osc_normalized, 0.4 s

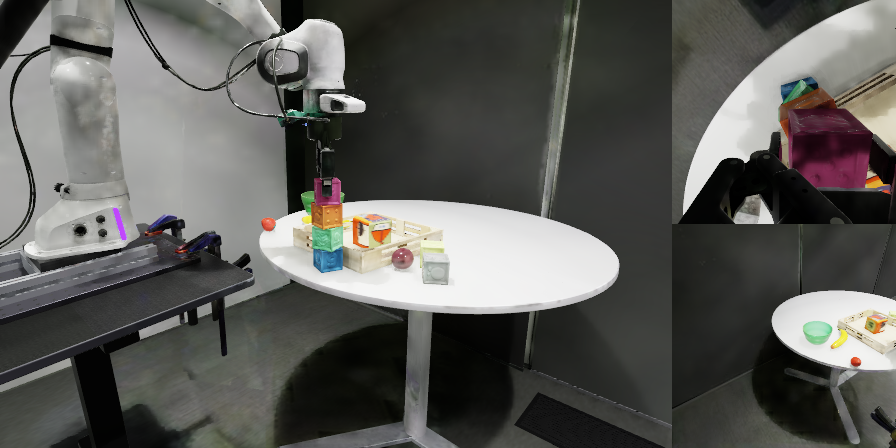R 362 -358 187, 3 2 -100, 62 78 3, 72. Camera -281 -1018 355, 69 67 -26, 70 -72 0

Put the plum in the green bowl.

[0.001, 0.001, 0.139, 0.001, 0.000, -0.004, -0.63]
